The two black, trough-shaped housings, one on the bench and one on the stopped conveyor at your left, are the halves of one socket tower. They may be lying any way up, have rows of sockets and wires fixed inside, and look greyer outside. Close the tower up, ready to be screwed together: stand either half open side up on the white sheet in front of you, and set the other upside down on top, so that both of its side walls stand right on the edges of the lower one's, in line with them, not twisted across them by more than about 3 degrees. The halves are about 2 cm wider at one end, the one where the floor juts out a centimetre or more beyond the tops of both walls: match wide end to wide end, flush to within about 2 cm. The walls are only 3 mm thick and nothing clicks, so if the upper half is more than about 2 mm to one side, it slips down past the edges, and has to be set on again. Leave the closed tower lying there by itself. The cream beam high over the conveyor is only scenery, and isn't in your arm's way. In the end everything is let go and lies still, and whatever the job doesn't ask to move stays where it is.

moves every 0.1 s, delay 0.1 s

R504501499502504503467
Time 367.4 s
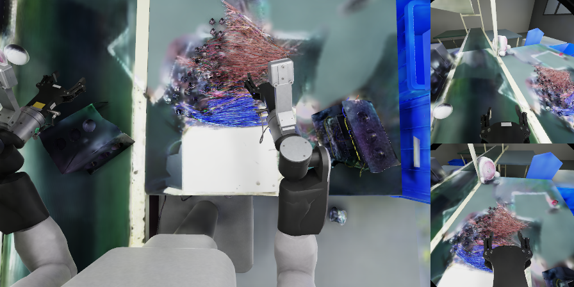C585 R523669305486555582599503515065e538666176 L393670306522557579596502472071e392662179

R508501497503507506467
R513504494505512511477
R517503493507515513494
R518507491506517514500e472496475
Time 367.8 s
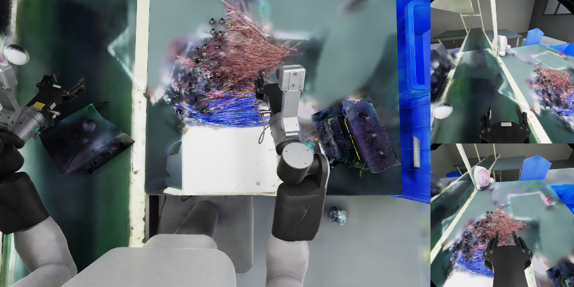C585 R528670304491547588599515502038e531666171 L393670306522557579596502472071e392662179

R518506491506517515500e479495477
R518507491506516514500
R519507491506516514500
R519508491506516514500
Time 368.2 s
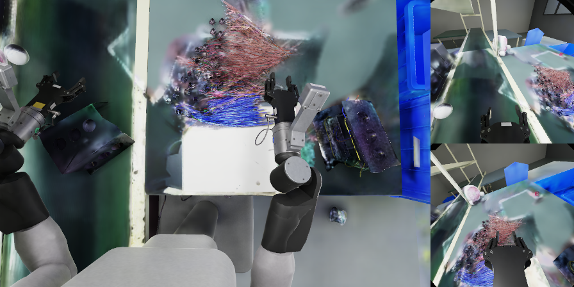C585 R535671302503538592592535482038e521664163 L393670306522557579596502472071e392662179

R519507491506517514500e487494487
R518507490506517515500e493494488
R516506491506515513500
R517506491506515514500
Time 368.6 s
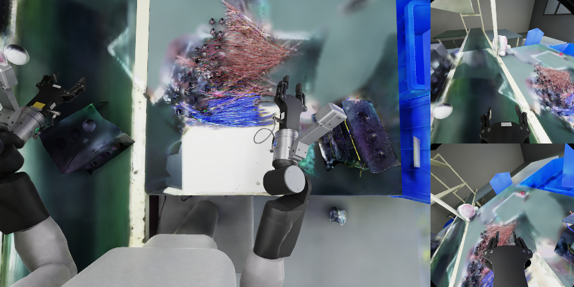C585 R543672299518531593576555467038e515662159 L393670306522557579596502472071e392662179

R518505491506516514500e501497493
R517504490506516513500e506498493
R514503491506515513500
R514503490506515514500
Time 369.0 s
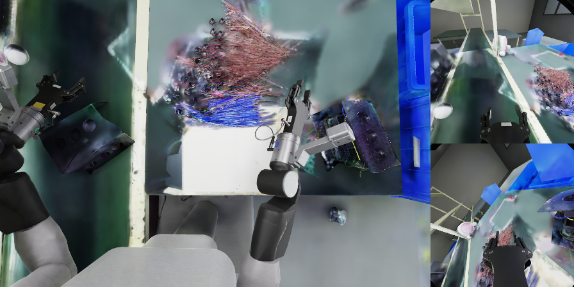C585 R551673295534528590554572457038e514661157 L393670306522557579596502472071e392662179

R514502490507516514500e503500499
R513501490506516513500e506501500
R512501490506515513500
R513498490507515514500
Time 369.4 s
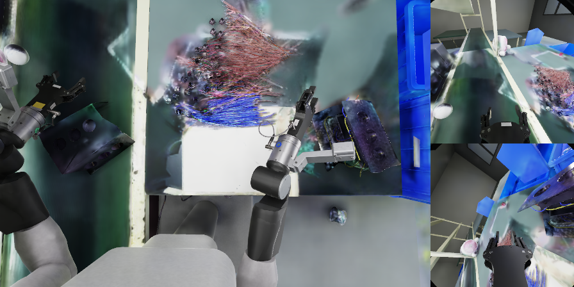C585 R557673291548529583528584454038e514661157 L393670306522557579596502472071e392662179

R514498490507516514500e504503506
R513495490507516513500e507504507
R511493490507515513500
R510491488507516514500
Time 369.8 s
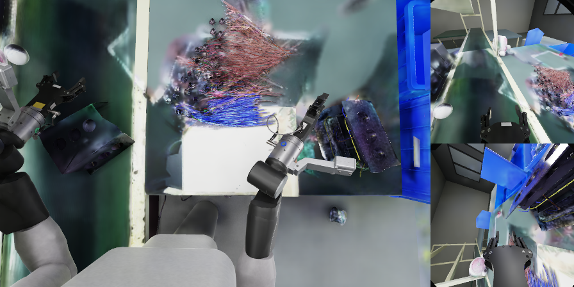C585 R564673285561535571496591459038e514662160 L393670306522557579596502472071e392662179

R509490486507517514500e503504510
R506486486508516513500e507505509
R505484486507514512500
R503486488506512510500
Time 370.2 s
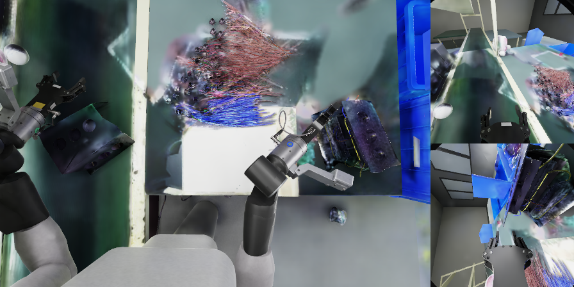C585 R567670279568541560473591468038e514663163 L393670306522557579596502472071e392662179

R502488489505511509500e503503510
R501491493504507506500e511504507
R501491497503504503500
R500495499
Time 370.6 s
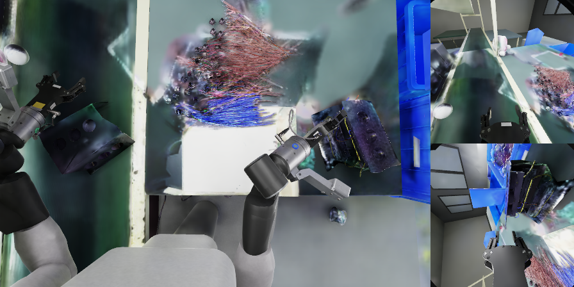C585 R568666276571545554462589476038e514664166 L393670306522557579596502472071e392662179

R500497500e506501502
Re508501500
R500498501
hold
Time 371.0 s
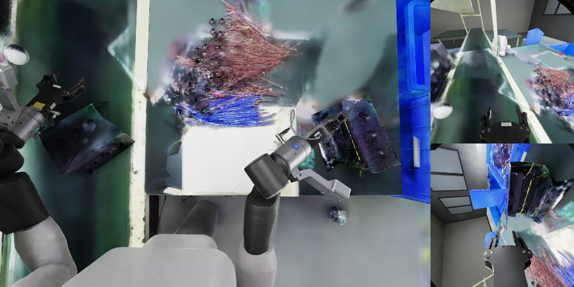C585 R568666275571545554461589477038e516664167 L393670306522557579596502472071e392662179

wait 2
R507504502
R513509504
R522515507500500501500e538504503
R527518509e544503504
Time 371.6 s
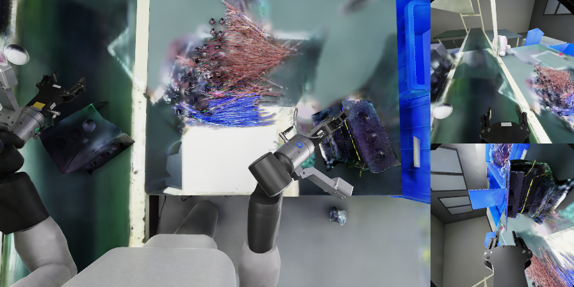C585 R573671278569547555458588477038e522665168 L393670306522557579596502472071e392662179

R528513511
R524512511
R517509508
R512506506
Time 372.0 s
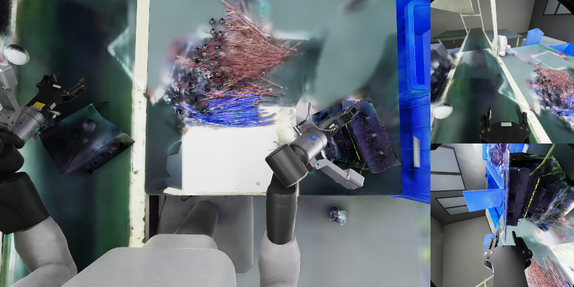C585 R580675282570546554459589477038e530666170 L393670306522557579596502472071e392662179

R507504504
R505502503
R503501502500500500462
R502501501500500500462
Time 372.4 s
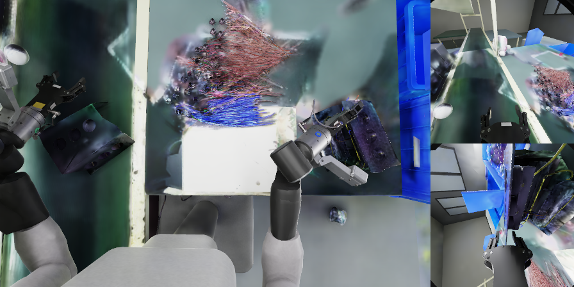C585 R582676283570546554459589478015e532666171 L393670306522557579596502472071e392662179

R501501500500500500475
R501500500500500500495
hold
hold
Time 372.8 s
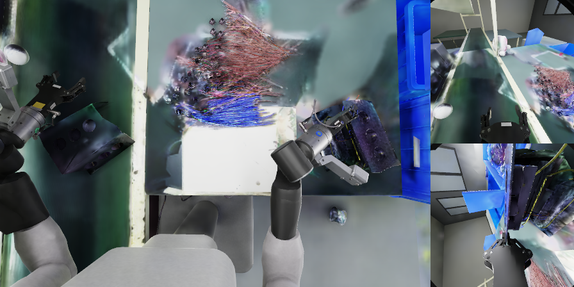C585 R582676283570546555460589478003e532666172 L393670306522557579596502472071e392662179

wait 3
R500494500
R500487500
R500475500
R501465501
R502462502502500498498
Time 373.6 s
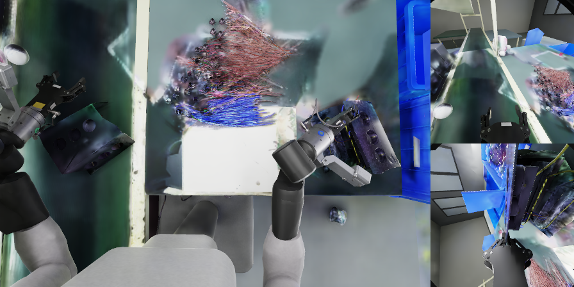C585 R581670283569548553458587476003e532666174 L393670306522557579596502472071e392662179

R502466502
R503475502
R503482502
R502489501e495501504
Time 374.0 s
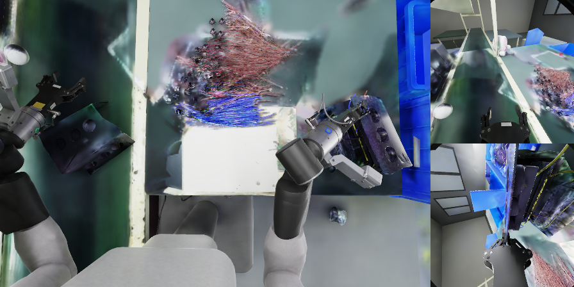C585 R581662283569548554458587476003e532667177 L393670306522557579596502472071e392662179

R502492501e495501503
R502494500
R502494500
R502494500
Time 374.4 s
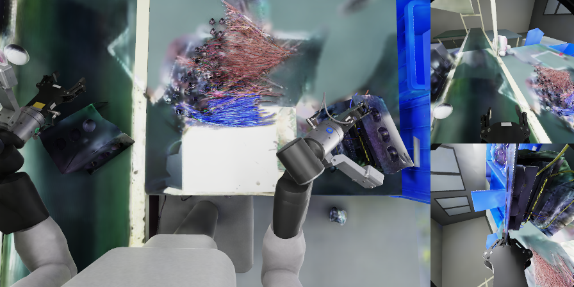C585 R582661283569548554458588477003e531667178 L393670306522557579596502472071e392662179

R502495501
R501496501
R501497500
hold
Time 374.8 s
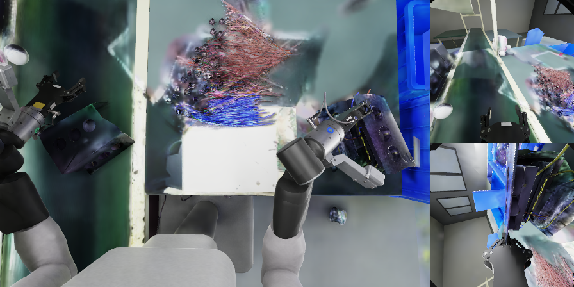C585 R582660283570547554459588477003e531667178 L393670306522557579596502472071e392662179

hold
hold
hold
R499496504498498495498 L508499499503503502466
R498491508496495490498 L516498499505507504466
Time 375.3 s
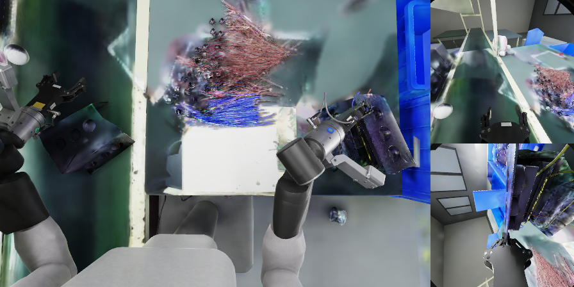C585 R582659283571545554461589476003e532667178 L394669306522556580596504471060e392662178

R495487515494492485498 L528499496507512507477
R494483518492490482498 L534498496510514509495
R493482520492489480498 L538498494510515510500
R493481520492489480498e505499502 L538498494510515510500
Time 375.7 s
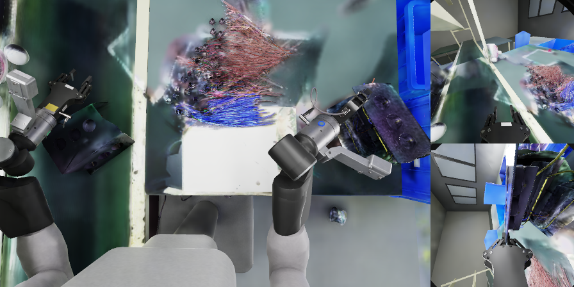C585 R580652291573530561493593463003e537666179 L408668305532547582586522454038e390661174

R491483520491488480498e501500502 L537497494510516509500
R489484520491489481498 L537498493510516509500
R487485520492489480498 L536499493510516510500
R485484521492489480498 L536499492510515510500
